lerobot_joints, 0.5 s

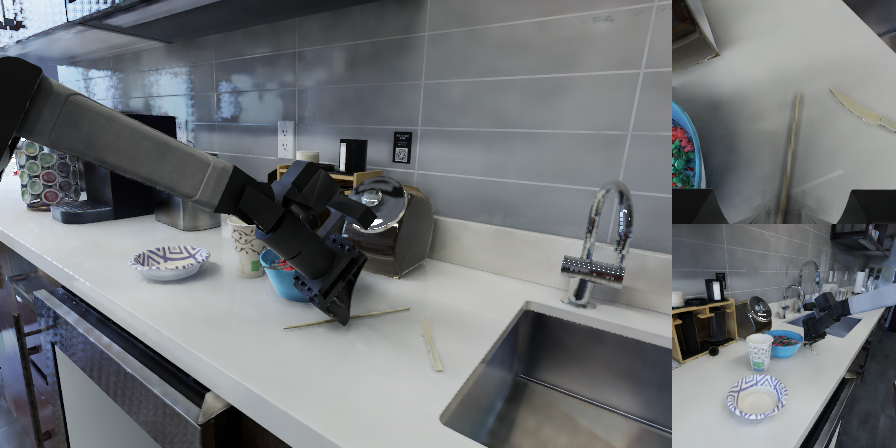R joints -34 113 87 -16 -1 5, 435 -283 14, 62 -40 -68, -60 -80 -7, 31. Camera -80 -488 293, 90 37 -24, 38 -92 3
{"j1.pos": -33.7, "j2.pos": 113.2, "j3.pos": 86.7, "j4.pos": -16.3, "j5.pos": -0.6, "j6.pos": 4.9, "grip.pos": 42}

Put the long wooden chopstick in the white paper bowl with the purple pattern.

{"j1.pos": -34.1, "j2.pos": 113.2, "j3.pos": 86.5, "j4.pos": -16.6, "j5.pos": -1.1, "j6.pos": 4.9, "grip.pos": 14}
